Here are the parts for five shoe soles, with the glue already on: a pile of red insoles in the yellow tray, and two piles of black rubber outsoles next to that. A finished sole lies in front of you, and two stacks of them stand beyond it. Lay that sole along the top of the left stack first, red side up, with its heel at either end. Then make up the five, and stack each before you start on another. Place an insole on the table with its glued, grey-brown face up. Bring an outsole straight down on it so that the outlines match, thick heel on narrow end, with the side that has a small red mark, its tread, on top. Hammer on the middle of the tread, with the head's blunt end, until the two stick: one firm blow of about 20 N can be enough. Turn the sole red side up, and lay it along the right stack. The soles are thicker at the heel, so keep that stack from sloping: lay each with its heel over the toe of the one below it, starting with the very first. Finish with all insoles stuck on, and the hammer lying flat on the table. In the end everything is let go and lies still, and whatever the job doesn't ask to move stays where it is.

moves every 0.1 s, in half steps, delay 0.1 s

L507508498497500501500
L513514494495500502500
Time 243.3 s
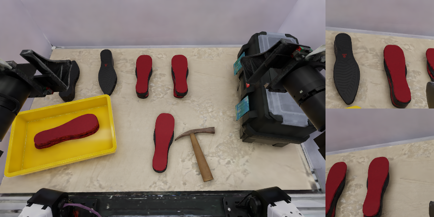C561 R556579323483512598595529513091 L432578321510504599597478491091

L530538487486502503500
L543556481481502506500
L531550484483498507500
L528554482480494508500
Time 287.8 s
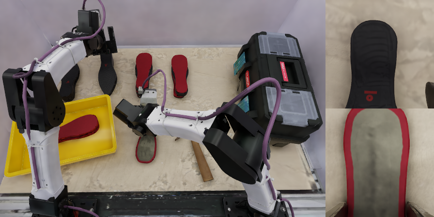C561 R485670321505581558600498494052 L432644401486563576598500518089

R493496502
R496498501
hold
hold
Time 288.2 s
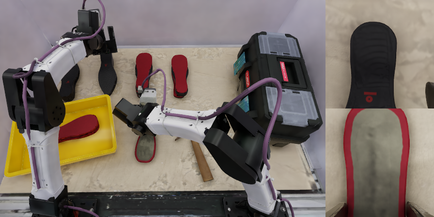C561 R484669321505581558600499494052 L432643401486563577598500518089

R498500499499498502539
R498500499499498502539
R498500499499498502537
hold
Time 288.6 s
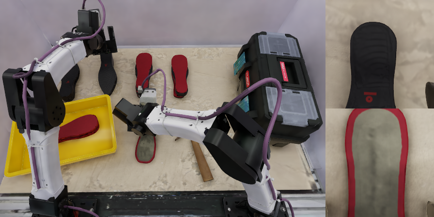C561 R484669321504581558600499494090 L432643401486563577598500518089

hold
hold
hold
R502496501 L501510498
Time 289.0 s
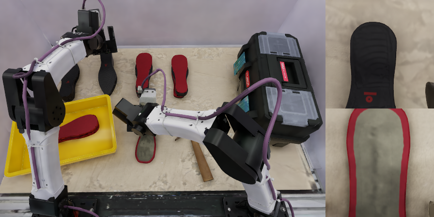C561 R484670321504582558600499495090 L432643401486563577598500518089

R502492501 L501518498
R504478499 L501538496500504500500
R504464499 L501554496
R504444499 L501566498
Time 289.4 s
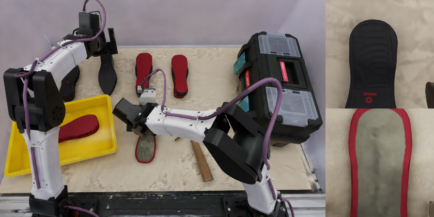C561 R484670321503582558600499495090 L432648400487564576598500518089

R504424499 L503564503502506501500
R516412497501498503500 L504556508504504501500
R532412493499496502500 L501556509
R562432482496490499500 L500550506
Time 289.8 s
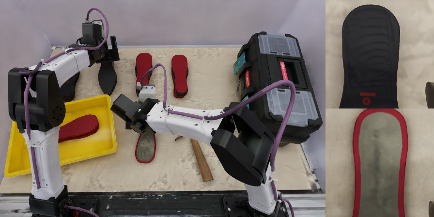C561 R484660321501581558600501496090 L432655400488562577599499517089

R589456472491486495500 L499544502
R593484472490486492500 L500534500
R592494476489484494500 L498528499
R583494477491482497500 L498526499
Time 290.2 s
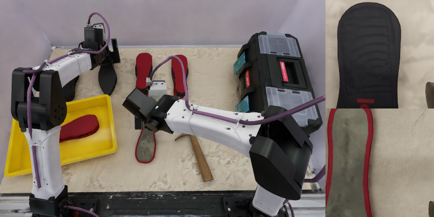C561 R496655317499583556600499502090 L432657401488561578599499517089

R586494474492478499500 L499528497
R564492483496484501500 L499530496495504502500
R563490484495482502500 L498530495495504502500
R564494483495482502500 L498528495495502502500
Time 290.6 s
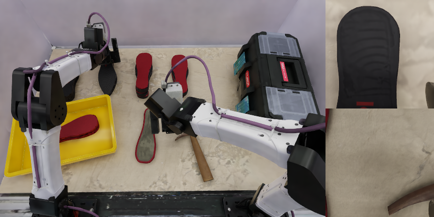C561 R507653314496585552599499510090 L432658401488561578599499516089

R575500476491480501500 L498520495
R566498481494484500500 L498506499
R550496486496484501500
R540500484496486501500 L499492502
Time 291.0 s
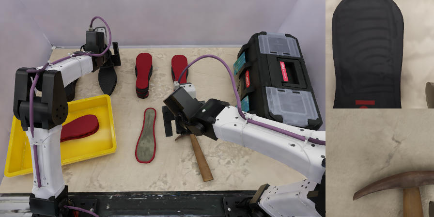C561 R518652311492587549598499517090 L432661400488563577599500515089

R540506484494488500500 L499492502
R536504488496490501500 L499494502
R529504489496492501500 L499494502
R526504488496492501500 L499494502
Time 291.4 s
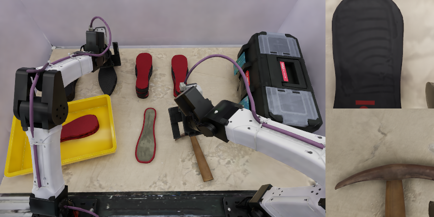C561 R523652309489587547597500522090 L432661400488563577599500515089

R518506492496494499500 L499494502
R519506490 L499494502
R520506490496496499500 L499494502
R526506488 L499494502
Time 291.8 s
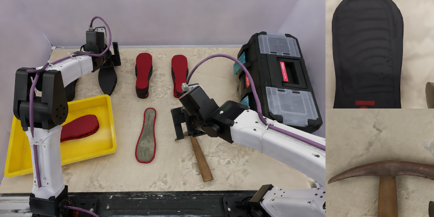C561 R524652309488588547597500525090 L432661400488563577599500515089

R525504490 L499494502
R519506490 L499494502
R512508490 L499494502
R510510491 L499494502
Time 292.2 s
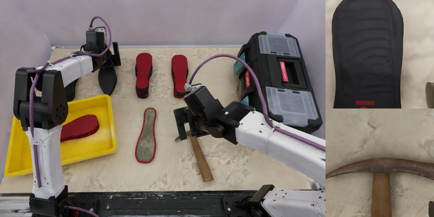C561 R526651309487587547597500526090 L432661400488563577599500515089

R510510491 L499494502
R512510491 L499496502
R509508493 L499494502
R506504496 L499496502
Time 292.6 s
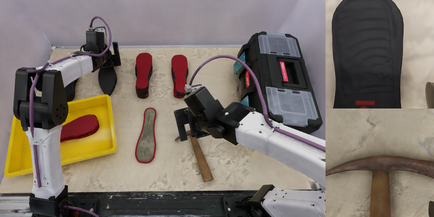C561 R527652308488588546597500526090 L432661400488563577599500515089

L499496502
L499496502
L499496502
L499496502
L499496502
L499496502
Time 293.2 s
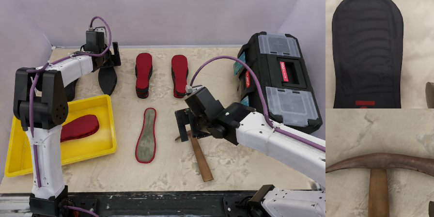C561 R527652308488588545597500526090 L432661400488563577599500515089

L500496500500500500460
L500498500500500500460
L500498500500500500460
L501500498500502500460
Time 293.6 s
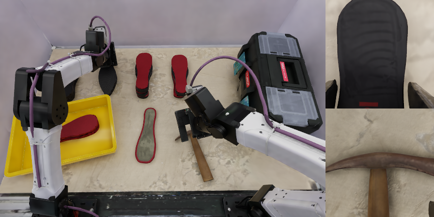C561 R527652307488588545597500526090 L432661400488563577599500515059

L501500498500500500460
L501500498500500500460
L501490503
L501480504
L498452510
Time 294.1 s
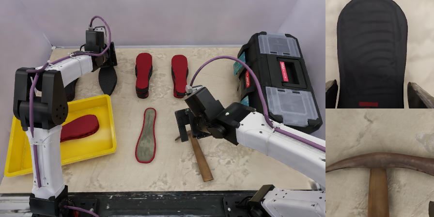C561 R527652307488588545597500526090 L432661400488563577599501515058

L498426518
L497398520
L496386516
L505406485494504500490
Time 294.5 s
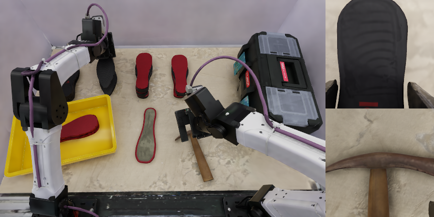C561 R527652307488588545597500526090 L432645405488560579599499516058

L514434454487504500490
L527476420483506500490
L538476401487508500490
L544464397494508500490
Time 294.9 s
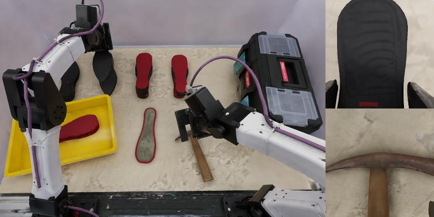C561 R527652307488588545597500526090 L432641398488566574599501515058

L558452404501508498490
L563452414506508496490
L559466413505506498490
L540476436505502498490
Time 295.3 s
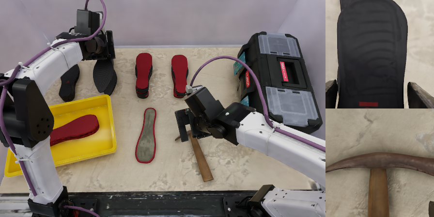C561 R527652307488588545597500526090 L440637383492568573600501509058

L537480439507500498490
L539480438507498498490
L543486422504500499490
L539478438507500498490
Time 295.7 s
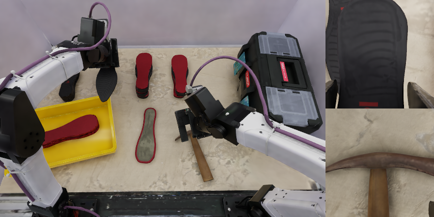C561 R527652307488588545597500526090 L445638372494570572600502507058

L541478438507500498490
L539484438507498498490
L544496425503500499490
L538496435
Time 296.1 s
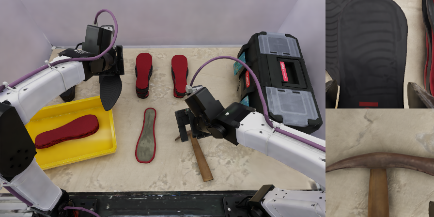C561 R527652307488588545597500526090 L452636362496570572600501504058

L539496438
L538500435503498499490
L545508423500500500490
L540504436
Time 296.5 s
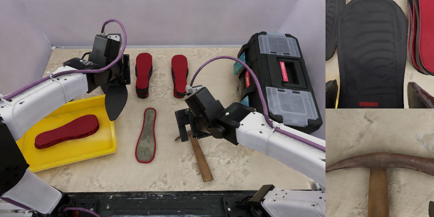C561 R527652307488588545597500526090 L459637353499570571600500501058

L539508438
L538512437500498500490
L544522426
L539518440499498502490
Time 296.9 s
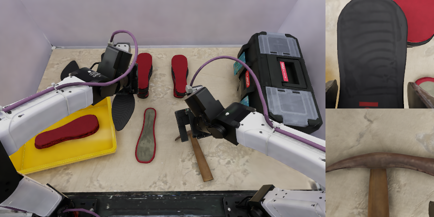C561 R527652307488588545597500526090 L467639344502571571600500497058

L540520442499498502490
L539522444499496502490
L546530436497498503490
L537526445
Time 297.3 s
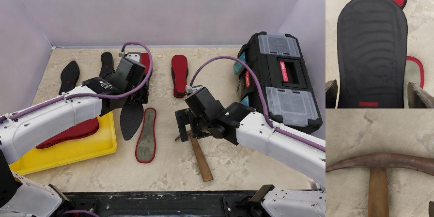C561 R527652307488588545597500526090 L476641337505571570600499494058

L533540450
L521556459496494505490
L524568458495496507490
L522560468498496506490
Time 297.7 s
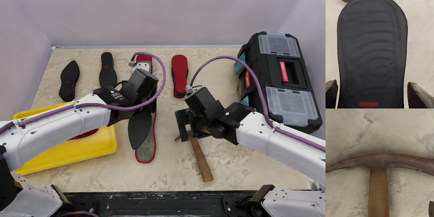C561 R527652307488588545597500526090 L482644330507572569600498493058

L516560478500496506490
L505558487500494506490
L502556490500494506490
L502554490500496506490
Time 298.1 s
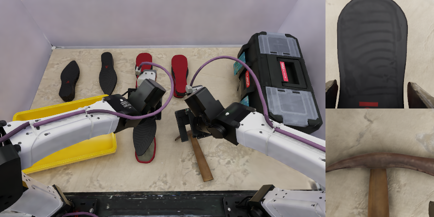C561 R527652307488588545597500526090 L485650328507573568600498492058

L502550488501496504490
L500542489502496505490
L497540490502496505490
L495540492502496507490
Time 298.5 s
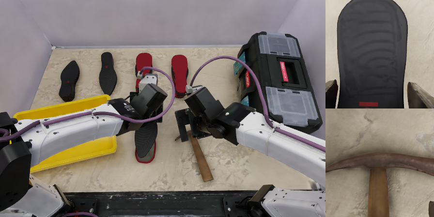C561 R527652307488588545597500526090 L486653327507573568600497492058

L492544493502496507490
L492544493499496508490
L493538491499496508490
L493532491500496506490
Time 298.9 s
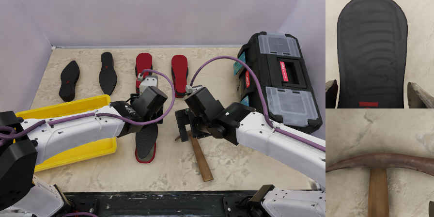C561 R527652307488588545597500526090 L486656327507573568600497492058

L493526491500496506490
L493524491502496507490
L491526490499496508490
L491526490499496508490
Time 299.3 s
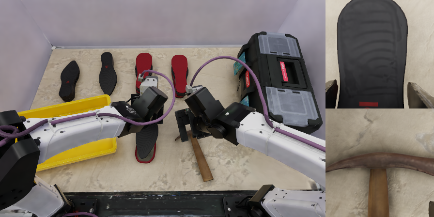C561 R527652307488588545597500526090 L486656327507572569600497493058

L491524490500498506490
L490518492
L494506498
L501496504
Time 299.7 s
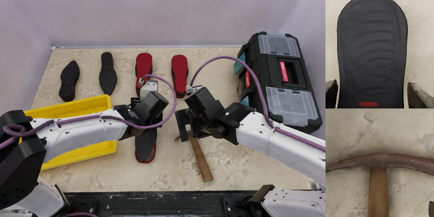C561 R527652307488588545597500526090 L484660326504573568600501494058

L502494505
L503496503
L502496501
L502496501
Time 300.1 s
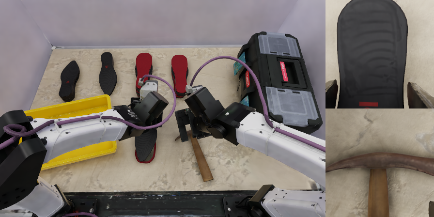C561 R527652307488588545597500526090 L485659326504572569600500494058

hold
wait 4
R500508500500498500475 L502500501
R500518500500500500475 L502504501
R503542499500500500481 L502514501
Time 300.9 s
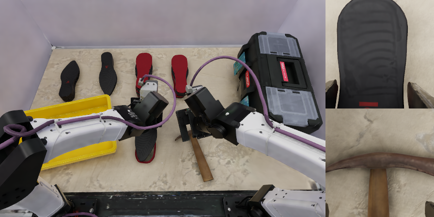C561 R527652308488588545597500526066 L485659326504572569600500494058

R503560499 L501522503
R503560499 L500524500500498500490
R499554504 L496530499
R493542508 L493532495
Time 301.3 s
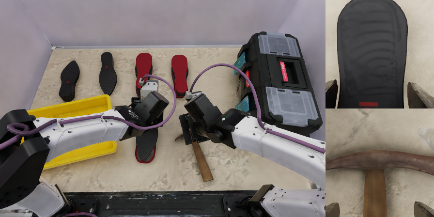C561 R529660306489589544597499526065 L486660327505572570600499494058

R493538508 L493530495
R495536507 L493528495
R496530505502502501500 L494524498
R496526505 L492522497
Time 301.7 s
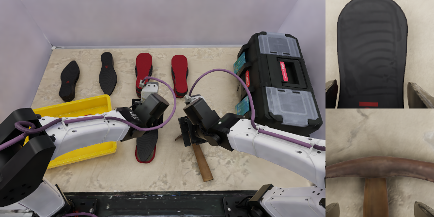C561 R528665307489589545597499526065 L486662327505572569600499494058

R499526504 L492522497
R499526502 L491524495
R502528501 L491524495
R500522500 L493522495
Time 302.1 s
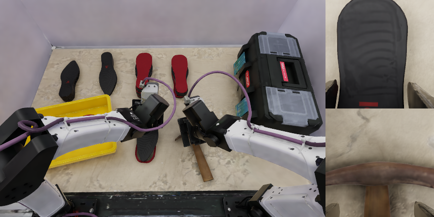C561 R528668307488589545597500526065 L486663327505572569600499494058

R500516500 L492518497
R500512500 L492516497
R503510499 L492514497
R503510499 L492516497
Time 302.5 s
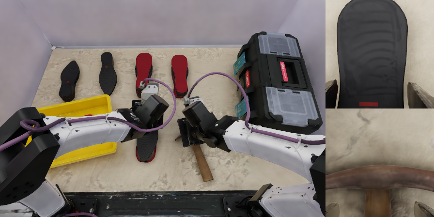C561 R528668307488588545597500526065 L486664327505572569600499494058

R503510497 L494514498
R503508497 L496510499
R503506499 L496504499
hold
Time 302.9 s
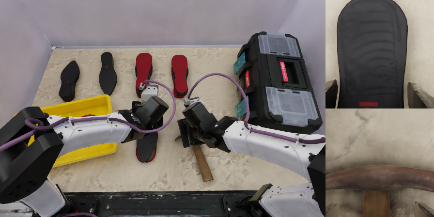C561 R528669307489589545597499526065 L485666327504572569600500494058

hold
hold
hold
hold
R500500500500500500460 L498500499499500502532
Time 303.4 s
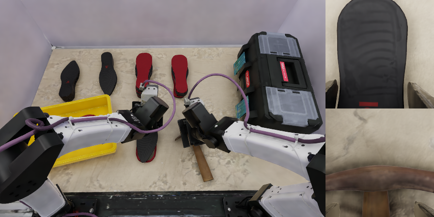C561 R528670307489588545597499525065 L485666327504572569600500495058

R500500500500500500460 L498498499500500500532
R500500500500500500460 L498498499500500500531
R500500500500500500473
R500500500500500500477
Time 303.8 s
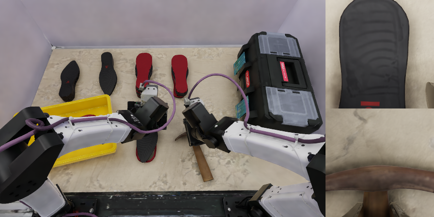C561 R528670307489588545597499525022 L485666326503572569600500495089

R500500500500500500478
R500500500500500500478
R500500500500500500478
L500494500
L501488498
L503474499
L503462499
R500496500 L502440501
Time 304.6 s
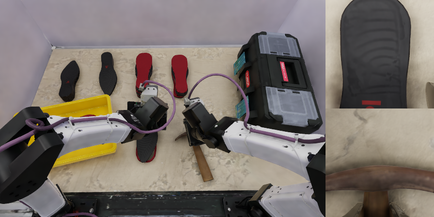C561 R528670307489588545597499525022 L484666326502573568600502495089

R501492498 L505420504
R501482498 L502408505505506493500
R500470500 L496408501506510494500
R498454499 L480418491509522493500
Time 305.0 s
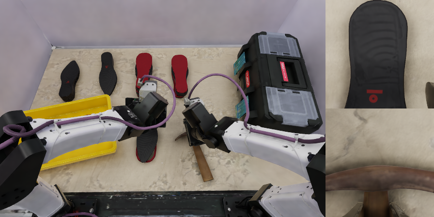C561 R528670307489588545597499525022 L484656326504571570600499495089

R496438499499500502490 L470428483511534493500
R487426502498498512490 L454444475513546492500
R472412513500498523490 L452448474516554491500
R448406520500496540490 L459446477521560488500
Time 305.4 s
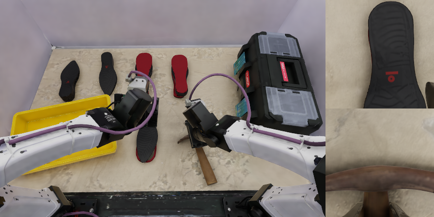C561 R530667304491591540597499525022 L475647322516567572598496482089

R434406523499494551490 L468440478524564485500
R425410520496492558490 L474438478527566484500
R418410515494490564490 L475438476526568486500
R412408513493488568490 L476440472526572486500
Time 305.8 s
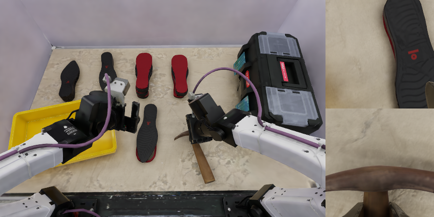C561 R525662304475591534596518524022 L464640319535558573592492462089

R407400515496488571490 L475442468526574486500
R401394520496488575490 L476446460526576486500
R398386525499488578490 L478450454526578488500
R395380526501488581490 L481452446524580487500
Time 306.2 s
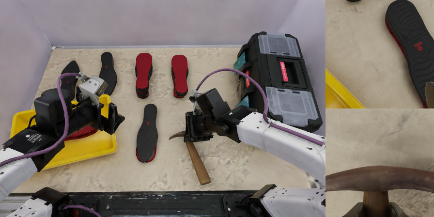C561 R519658302455586524589541520022 L455631318555546570581492442089

R395378526502486582490 L481454440524582487500
R396378524502484582490 L484450439524582485500
R399380521500484583490 L484434439528584482500
R403386516498484582490 L490430445528578482500
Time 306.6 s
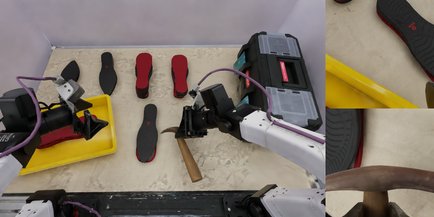C561 R509651304434572521575564517022 L445626313572539557564495423089

R407390509496482582490 L494438447525572479500
R412390502496482582490 L506454447520560480500
R416390497494480581490 L516460450516546478500
R432396499502480566490 L521464459513532477500
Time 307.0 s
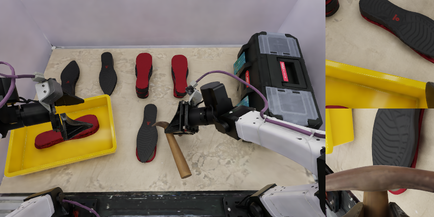C561 R500646306417554517556582511022 L441622310585535539542500409089

R439394499505480563490 L523464470510520478500
R446392497508480560490 L519464481509514480500
R449396494509480558490 L516464491507508481500
R457406489510478550490 L514464497507506481500
